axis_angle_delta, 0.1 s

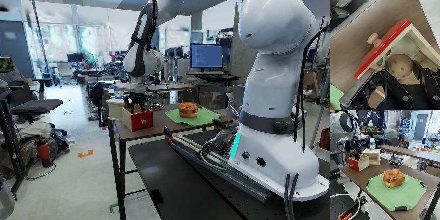R 524 230 63, 9 2 -100, 53 85 6, 50. Camera -311 396 350, 89 -34 -30, -35 -94 0

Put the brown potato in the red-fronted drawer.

position: 1.4 0.3 -0.8; rotation: -0.47 -0.83 -0.30 1.2; gripper: 6.1
